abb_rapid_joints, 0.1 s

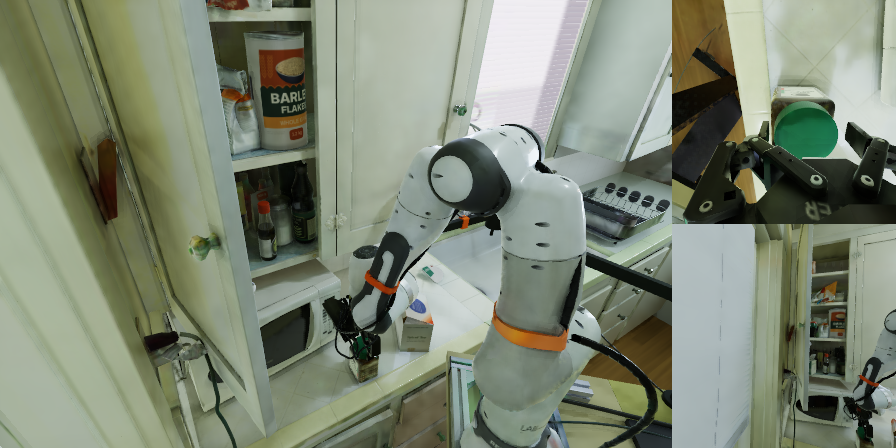R joints -44 14 7 -155 -9 169 113, 327 -225 104, -1 1 -100, 62 -78 -1, 85. Camera 234 466 940, 21 -83 -51, -97 -24 0
MoveAbsJ [-43.8,14.5,7.5,-154.7,-8.8,169.0,113.1], vmax, fine, tool0;
g_MoveTo 84.6;

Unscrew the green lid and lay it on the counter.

MoveAbsJ [-43.7,12.7,7.7,-156.5,-8.5,169.8,113.6], vmax, fine, tool0;
g_MoveTo 84.4;
